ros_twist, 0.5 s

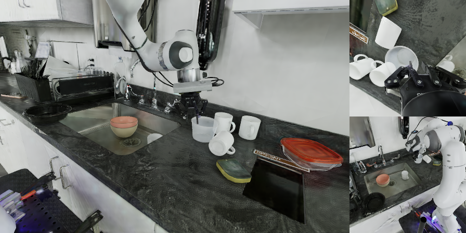R 632 -170 218, 7 -17 -98, -48 86 -18, 36. Camera 14 -457 493, 80 48 -36, 54 -84 8

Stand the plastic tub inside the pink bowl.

twist: {linear: {x: 0.000, y: 0.000, z: 0.001}, angular: {x: 0.00, y: -0.01, z: 0.00}}
gripper: {position: 0.000}
